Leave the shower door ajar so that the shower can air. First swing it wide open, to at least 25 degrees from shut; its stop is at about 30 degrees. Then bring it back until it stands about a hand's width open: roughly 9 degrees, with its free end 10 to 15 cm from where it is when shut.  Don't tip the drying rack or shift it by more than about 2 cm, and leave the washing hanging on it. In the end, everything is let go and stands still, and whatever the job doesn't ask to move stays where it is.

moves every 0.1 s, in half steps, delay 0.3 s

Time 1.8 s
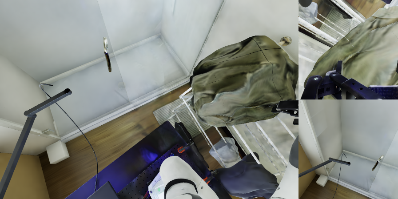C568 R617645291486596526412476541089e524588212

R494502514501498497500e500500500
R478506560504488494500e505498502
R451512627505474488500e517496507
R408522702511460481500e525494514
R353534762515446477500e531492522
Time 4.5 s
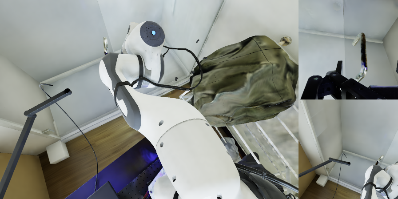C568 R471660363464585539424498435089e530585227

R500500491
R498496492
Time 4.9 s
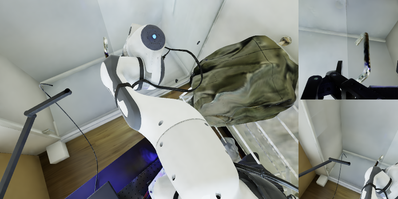C568 R472661363465584541423499436089e530585227

hold
hold
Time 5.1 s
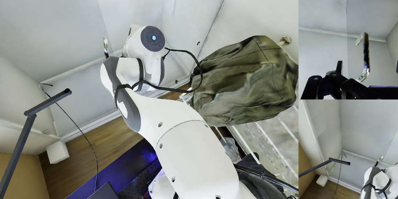C568 R472661363465584542423500436089e530585226

hold
hold
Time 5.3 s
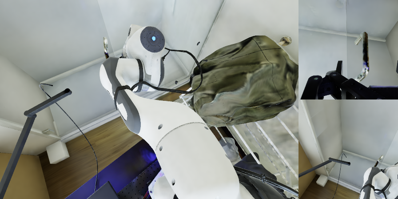C568 R472661362465584542423500436089e530585225

hold
hold
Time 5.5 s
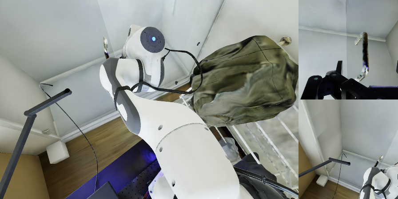C568 R472661362465584542423500436089e530585225

R479516517498500501493
R458532532496500502493
R461532533496500502494
R447540546496502504493
R440542559494502505492
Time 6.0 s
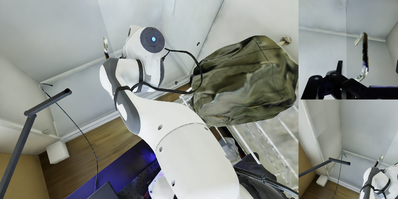C568 R471661362465584542423500436085e530585226

R434544564495502507493
R427550570495502507493
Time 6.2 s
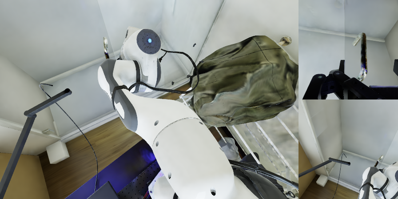C568 R468664363465584541423500436082e530585228

R426554575494502505493
R426552575492502506494
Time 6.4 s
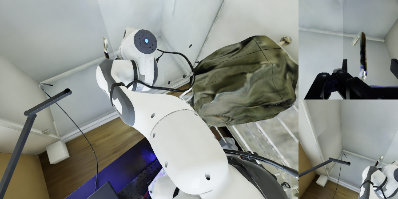C568 R465667365464584541423498436074e529585233

R425552578492504506493
R425554579493504508493
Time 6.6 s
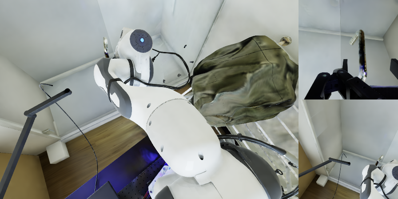C568 R461671369462584540423496436070e528586239

R438544569495504507494
R443542564496502506493
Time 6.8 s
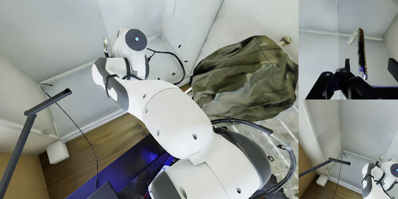C568 R456675372462584539423494436067e527587246

R447538564497502504493
R452532557498502501486
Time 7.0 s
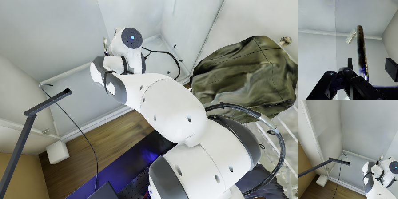C568 R452679376461584538423492437060e526589253

R458528554498502501493
R472520543498502501478
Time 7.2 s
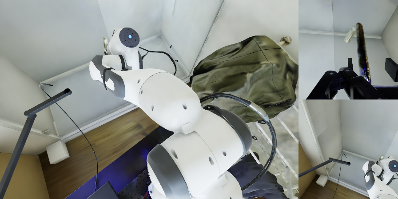C568 R448682379459584537423490437056e525591258

R484512535500502500484
R494506528500502500486
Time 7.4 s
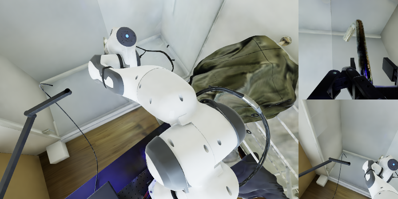C568 R445684382459584537423490437048e524592262

R493504521
R490502516
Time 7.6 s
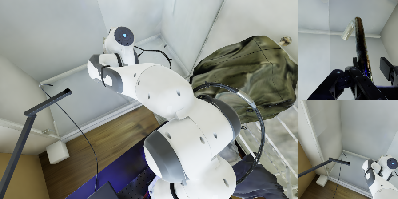C568 R443686383459583536423489438039e523594265

R490504516
R492504515
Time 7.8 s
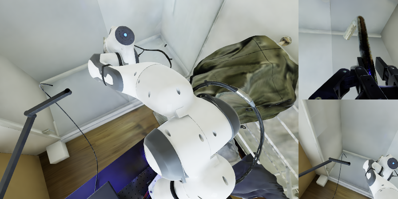C568 R443686384459583537422489438029e523594266

R495504512
R497502508
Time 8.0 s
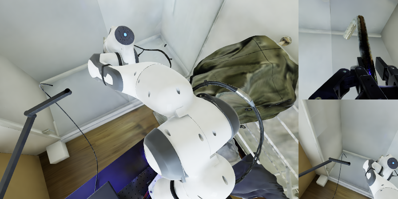C568 R443686385459583537422489438029e523594266

hold
hold
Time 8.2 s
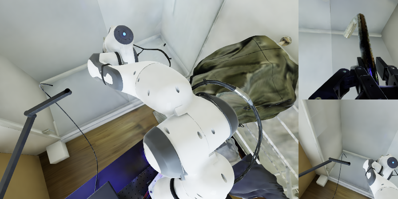C568 R442686386459583537422489438029e523595267

R504500496499500498492
R505500493499500498492
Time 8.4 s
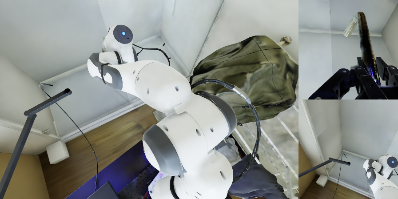C568 R442686387459583537422489438029e523595268

R505500493499500498473
R502498490499498498478
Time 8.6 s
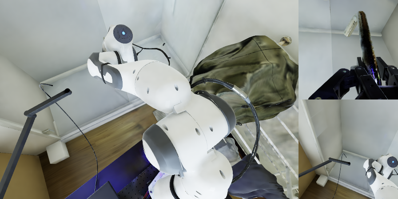C568 R442686387459583537422489438029e523595268

R510498475499498498478
R517498458501500497478
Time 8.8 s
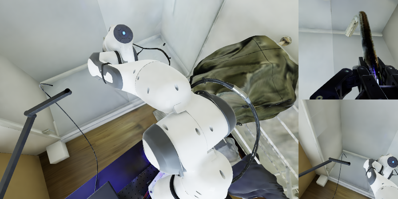C568 R442686387459583537422489439023e523595268

R527498433501506497490
R538498405501510497490
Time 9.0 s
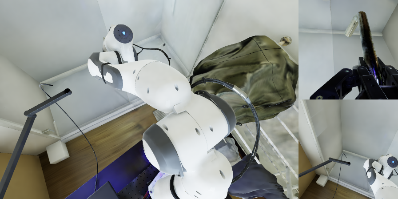C568 R442686387459583537421488439023e523595268

R547500379501512497490
R551500361500514496490
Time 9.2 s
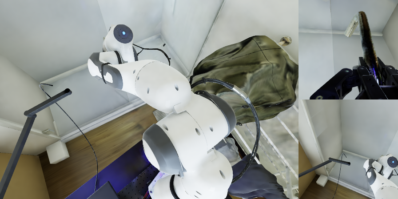C568 R442686387459583537421488440023e523595268

R552498358500514496490
R550498353498514496490
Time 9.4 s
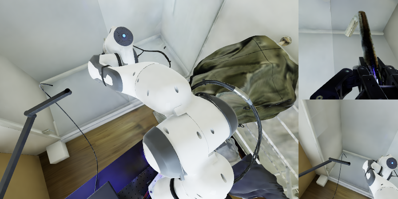C568 R443686385460583539420488442023e523594265

R545498353501514497490
R542498359501512497490
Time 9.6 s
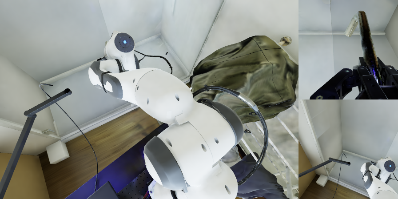C568 R446686379461583540417488445023e524592260

R539498358501512497490
R536498357501514497490
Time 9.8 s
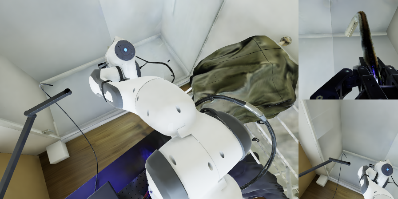C568 R448686372463583541415488448023e524589253

R533498363503512496490
R530498362503512496490
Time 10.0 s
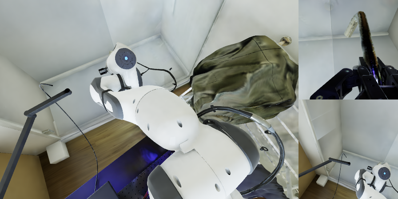C568 R450686365464583542413487452023e525587247

R527498361503512496490
R525498367503512496490
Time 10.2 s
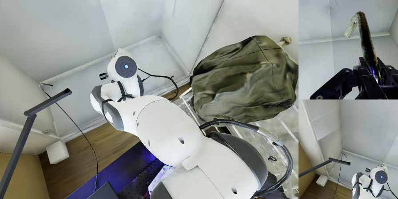C568 R452686358466583543411487455023e526586240

R522498364504512496490
R519498363504512496490
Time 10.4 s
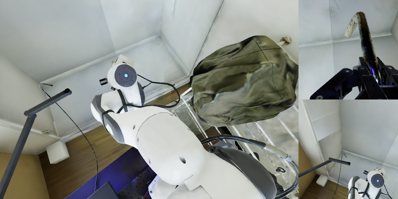C568 R454686351468584544410487459023e527585233

R517496369504512496490
R514496366504512494490
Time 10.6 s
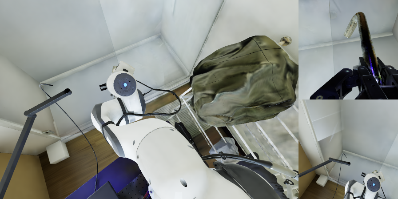C568 R455686344469584545408487462022e528585226

R511496365502512495490
R510496372502512495490
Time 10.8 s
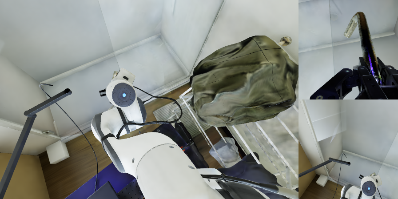C568 R456686336471584547407487466022e528586218

R506496372504512496490
R503496371504512496490
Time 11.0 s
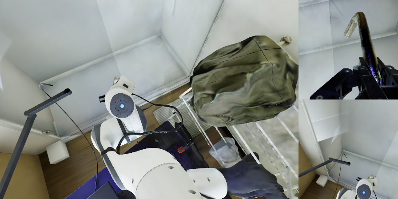C568 R457686329473584548406487470022e529588210

R502496396504508496490
R501496403504506496490
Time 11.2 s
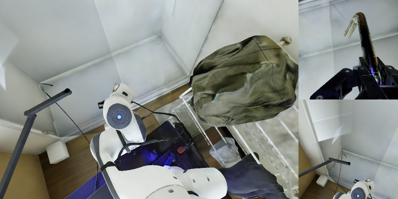C568 R457686322475584548404487474023e531590201

R499496413504504496490
R498496425504502496490
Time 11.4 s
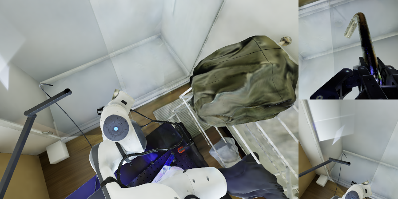C568 R457686314477584549403487478022e533594193

R499496436504502496490
R502496468504496496490e508540449
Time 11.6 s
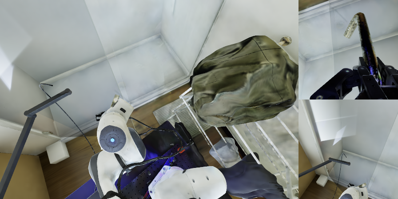C568 R457686308479584550403487481023e535597187

R504496498504492496490e492520475
R505496538504486496490
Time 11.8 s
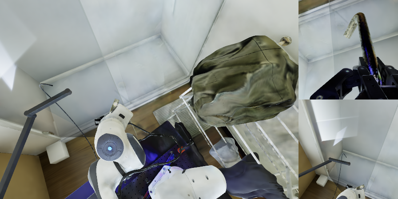C568 R457686304480584550402487483023e537600182

R508496570504482496490
R507496599506480495490
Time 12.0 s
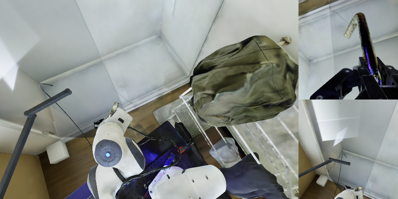C568 R457686301480584550402487484023e539602180

R508496623504478496490
R507496631504478496490
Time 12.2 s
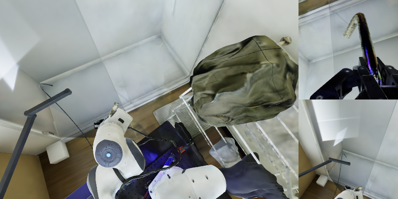C568 R457686301480584550402487482023e538602180

R502496635504478496490
R500496634504478496490
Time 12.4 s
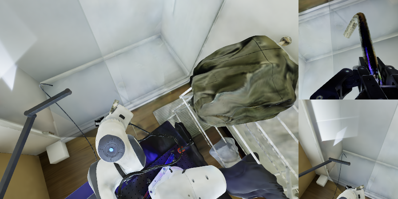C568 R457686305478584549403487479023e536599184

R498496626504478496490
R495496625505478497490
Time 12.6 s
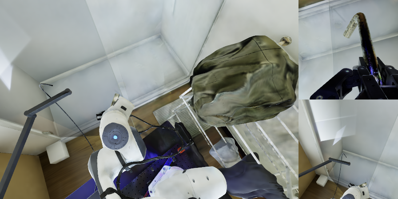C568 R457686313476584549404487475023e533595191

R492496624505478497490
R491496616505478497490
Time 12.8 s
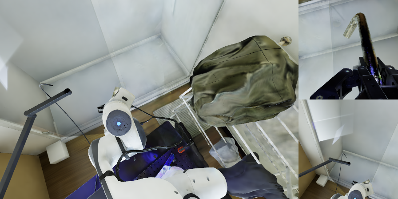C568 R457686321474584547405487472023e531591200

R487496618507478496490
R486496621507478496490
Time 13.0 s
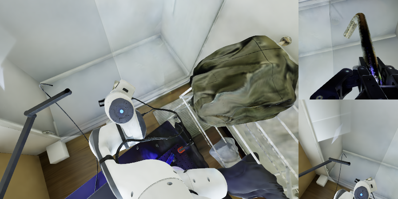C568 R457686328472584546406487468023e529588208

R486496598507482496490
R485496597507482496490
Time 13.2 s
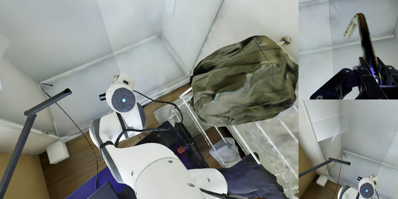C568 R456686335471584545408487464023e528587216

R484496593507482496490
R485496586507482496490
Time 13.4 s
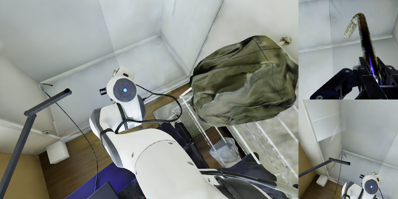C568 R455686341469585544409487461023e527586223

R485496581505482497490
R485496570505484497490
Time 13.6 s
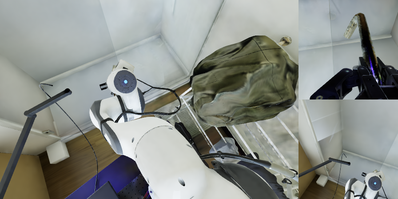C568 R454686347468584543410487459023e527585229

R488498557505486497490
R493498539504488498527
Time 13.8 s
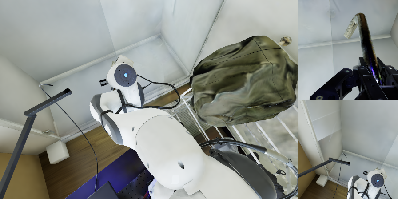C568 R453686352467584543411487456023e526586235

R496498524504490498527
R498498514504492498527
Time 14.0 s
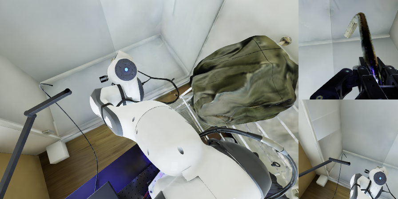C568 R452686357466584542412488454023e526586239

R503500505504494498519
R505502502501496497510
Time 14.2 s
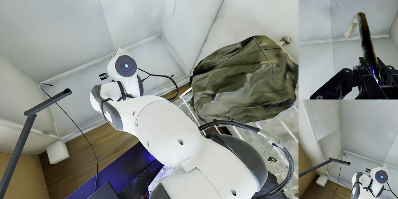C568 R452686359465584542413488453027e525586242

R507504501
R507504501
